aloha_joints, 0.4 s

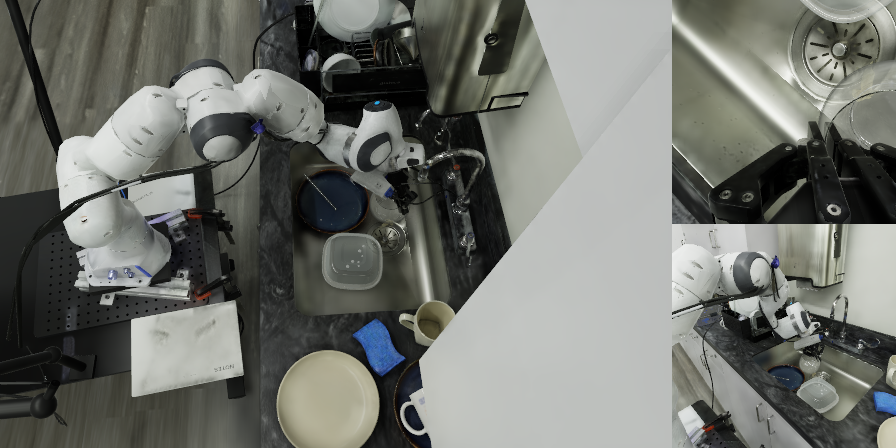R joints 8 49 -4 -91 -38 144 8, 724 4 -63, 20 -39 -90, -42 80 -44, 9. Camera 394 -605 1152, 10 44 -89, 98 -20 1
[0.144, 0.860, -0.065, -1.590, -0.660, 2.518, 0.134, 0.10]

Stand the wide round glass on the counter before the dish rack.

[0.128, 0.862, -0.050, -1.588, -0.660, 2.518, 0.122, 0.00]
